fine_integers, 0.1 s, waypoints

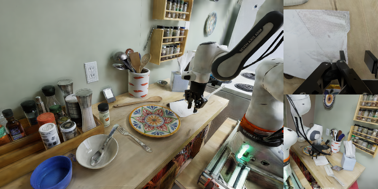R 275 -31 49, -2 -1 -100, -95 32 1, 40. Camera 24 631 462, 62 -63 -47, -70 -72 5
27521,-3147,4925,18200,-25375,-15,3959

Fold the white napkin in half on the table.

27732,-2986,4931,18132,-25602,71,3872
